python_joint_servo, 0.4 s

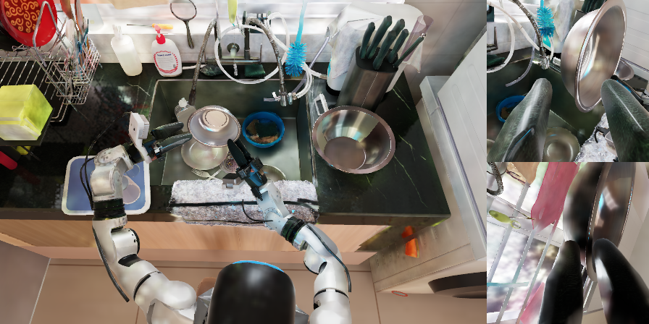R joints -64 -11 71 33 -72 38 -23, 399 103 196, 59 64 50, -78 28 56, 9. L joints -49 65 0 31 -54 41 -62, 391 219 239, 67 -74 -6, -72 -66 22, 37. Camera -5 -6 862, 47 10 -88, 15 -99 -3
right.servo_j([-1.111, -0.194, 1.236, 0.580, -1.251, 0.669, -0.402])
right.gripper.move(0.009)
left.servo_j([-0.863, 1.131, 0.006, 0.536, -0.951, 0.717, -1.078])
left.gripper.move(0.037)

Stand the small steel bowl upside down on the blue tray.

right.gripper.move(0.000)
left.servo_j([-0.884, 1.107, -0.010, 0.536, -0.942, 0.718, -1.053])
left.gripper.move(0.036)
